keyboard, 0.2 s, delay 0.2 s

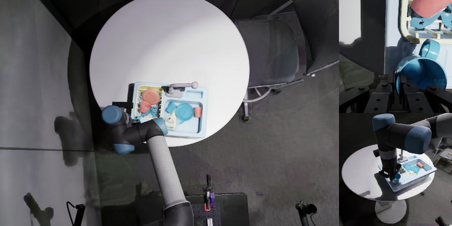R -194 1318 147, 11 99 -2, 99 -11 -4, 5. Camera 1475, 0 99 15, 100 0 0

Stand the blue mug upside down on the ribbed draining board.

> f2 x5
